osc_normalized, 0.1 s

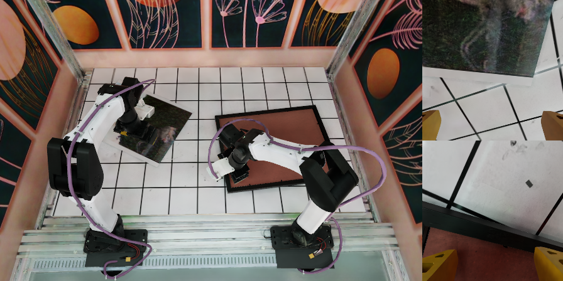R 232 -76 44, 7 20 -98, 86 49 16, 60. L 327 243 124, 5 -1 -100, -37 -93 -1, 78. Camera -165 1 948, 50 -1 -87, -2 -100 0

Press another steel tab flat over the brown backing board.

[0.000, 0.000, 0.000, -0.001, -0.003, -0.007, -0.30, 0.000, 0.000, 0.000, 0.000, 0.000, 0.000, -0.71]
